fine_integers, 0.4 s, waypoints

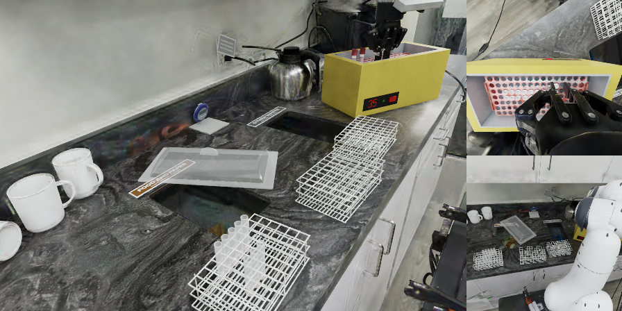R 541 -334 157, 0 1 -100, 37 93 0, 27. Camera 105 671 414, 66 -57 -49, -68 -73 -7
54110,-33367,15677,-5843,-30838,-81,2679

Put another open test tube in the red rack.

54046,-32772,20396,-5803,-30821,21,2670
